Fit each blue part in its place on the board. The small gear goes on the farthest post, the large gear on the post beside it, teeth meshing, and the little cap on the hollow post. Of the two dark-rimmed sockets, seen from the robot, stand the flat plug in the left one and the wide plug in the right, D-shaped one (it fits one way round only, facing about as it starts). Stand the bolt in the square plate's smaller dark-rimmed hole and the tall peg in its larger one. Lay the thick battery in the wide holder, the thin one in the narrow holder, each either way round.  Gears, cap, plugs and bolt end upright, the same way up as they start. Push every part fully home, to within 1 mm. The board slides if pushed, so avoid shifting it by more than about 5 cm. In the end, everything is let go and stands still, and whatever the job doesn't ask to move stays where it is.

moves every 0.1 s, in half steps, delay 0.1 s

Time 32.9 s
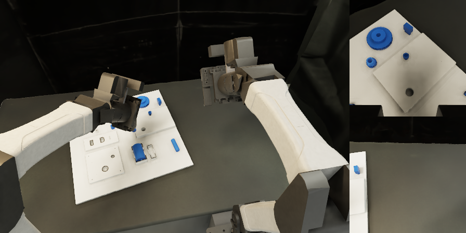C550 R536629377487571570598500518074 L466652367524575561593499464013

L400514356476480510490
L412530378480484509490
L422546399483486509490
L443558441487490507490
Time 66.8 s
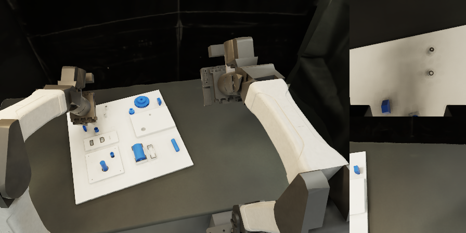C550 R536629377487571570598500518074 L428663379489584554598501517023

L469480492526434505500
L473478496526446505500
L479474499524456504500
L487474502520472503500
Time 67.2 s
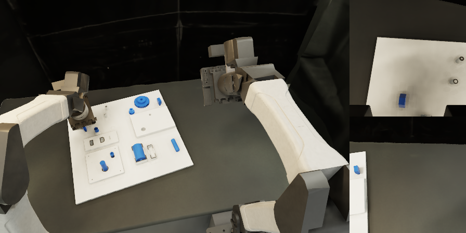C550 R536629377487571570598500518074 L424664377471580552590503544023

L493474504516484501500
L497476503513492501500
L500478500511496503500
L501478501510498501500
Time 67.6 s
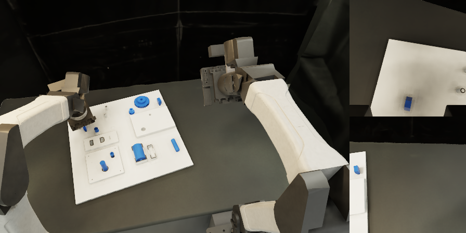C550 R536629377487571570598500518074 L423663377466578552585502552023

L501478501510498501500
L501480501508500500500
L501488501
hold
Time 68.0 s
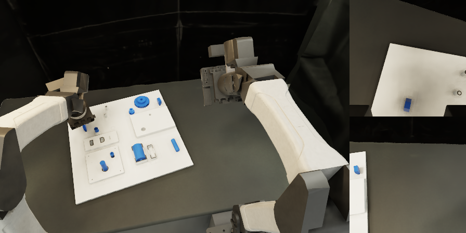C550 R536629377487571570598500518074 L423660378465576555585500553023

L500504497
L500506497
L500506497
hold
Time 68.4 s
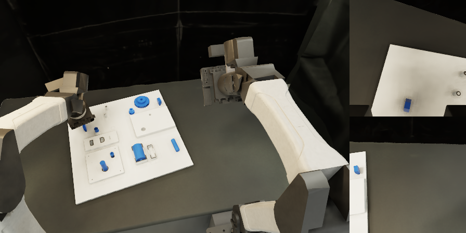C550 R536629377487571570598500518074 L423660378465575556585500553023

hold
L496504504499508501500
L492504509499516501500
L485516519499528501500
L482530527497540500500
L478544529499536499500
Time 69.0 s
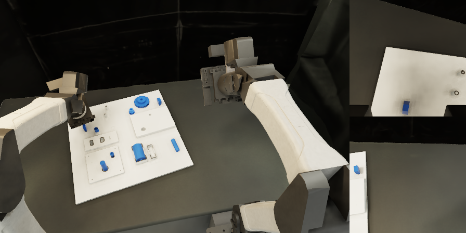C550 R536629377487571570598500518074 L423660378467575558587501549023

L482558527499530499500
L496566521496522499500
L503564514494516497500
L502550510494510497500
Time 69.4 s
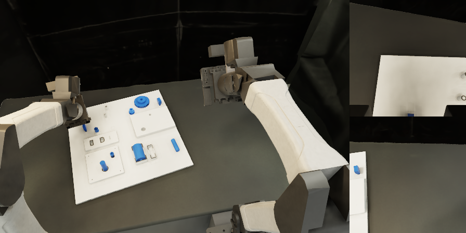C550 R536629377487571570598500518074 L419665382474574562593501538023

L499538510497508497500
L499530507497506497500
L499530504494506497500
L497532500493504496500
